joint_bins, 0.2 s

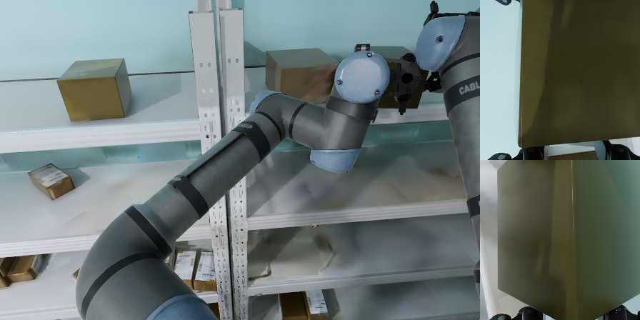R joints -92 -88 -57 -85 100 -90, 547 -403 443, 64 16 -75, 76 -3 65, 48. L joints -134 -109 -55 -36 114 76, 547 -261 444, 90 -31 -32, -33 2 -94, 47. Camera -181 -5 696, 83 4 -55, 3 -100 -2

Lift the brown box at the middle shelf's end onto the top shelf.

126 122 134 127 130 123 138 129 122 135 126 129 127 135
